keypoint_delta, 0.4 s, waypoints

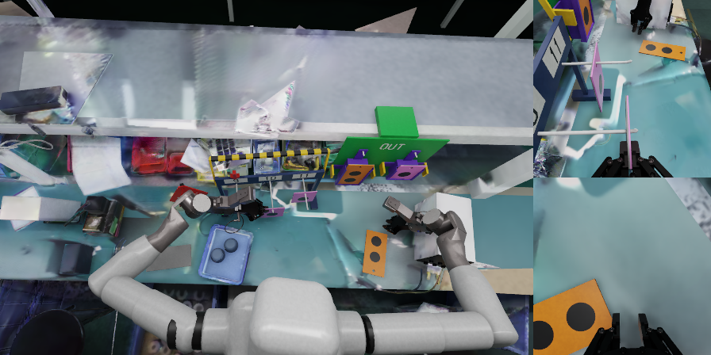R 530 1160 286, -27 94 21, 61 0 79, 21. L 14 1000 299, 86 51 8, 9 0 -100, 4. Camera 1222, 2 92 39, 100 -2 0

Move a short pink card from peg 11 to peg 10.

R500500500497500496503500504 L498501538499500505500500496
